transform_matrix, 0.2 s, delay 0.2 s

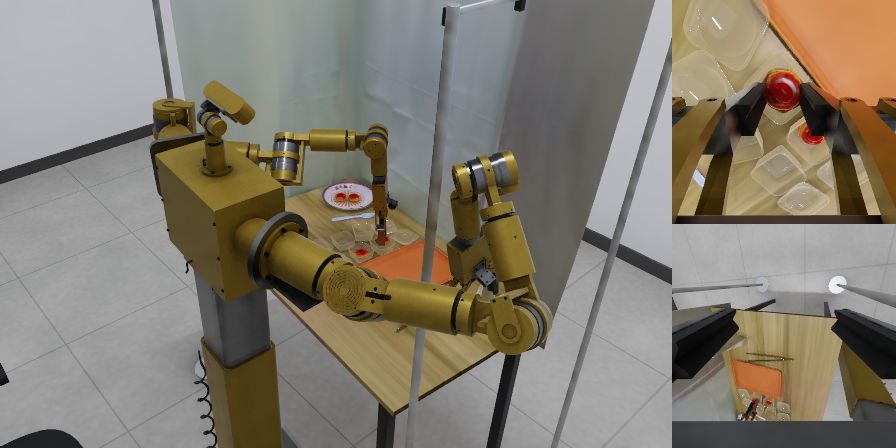R 280 -526 336, 28 2 -96, -96 0 -28, 91. L 542 98 52, 7 -4 -100, -70 -72 -2, 34. Camera -593 -1208 1284, 48 67 -56, 81 -59 0
right matrix: 0.005 -0.960 0.281 0.280 -1.000 0.001 0.019 -0.526 -0.019 -0.281 -0.959 0.336; gripper: 0.091
left matrix: 0.713 -0.698 0.066 0.542 -0.697 -0.716 -0.043 0.098 0.078 -0.015 -0.997 0.052; gripper: 0.034

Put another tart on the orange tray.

right matrix: 0.005 -0.960 0.281 0.280 -1.000 0.000 0.019 -0.526 -0.019 -0.281 -0.959 0.336
left matrix: 0.713 -0.698 0.070 0.544 -0.696 -0.716 -0.046 0.097 0.082 -0.016 -0.996 0.066; gripper: 0.031
